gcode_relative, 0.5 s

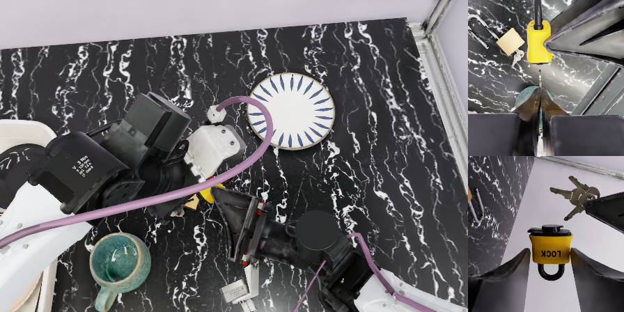R 279 -23 190, 43 88 -18, -10 25 96, 47. L 273 36 231, 22 -41 -88, -88 -47 0, 2. Camera 55 -33 847, 41 -2 -91, -9 -100 -1

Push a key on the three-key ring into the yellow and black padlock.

T1 G91 G1 X-3.2 Y3.1 Z-0.9 A0.2 B0.2 C0.7 S0.4
T2 G91 G1 X0.0 Y0.1 Z-0.6 A0.3 B0.0 C-0.1 S0.0
